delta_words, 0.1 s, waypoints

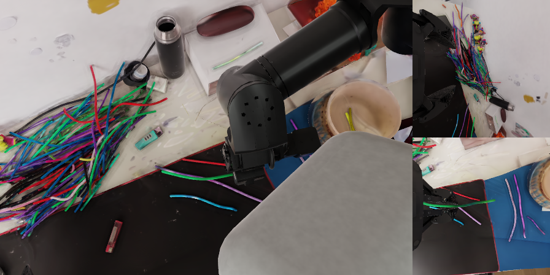R 75 793 121, 0 100 -1, 23 -1 -97, 6. L -383 689 -69, -5 60 80, 100 -1 7, 92. Camera 905, 0 97 25, 100 0 0

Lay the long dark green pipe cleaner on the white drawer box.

R left 9 up 5 near 10 tipnear 4 cw 11 tipright 2 close 4
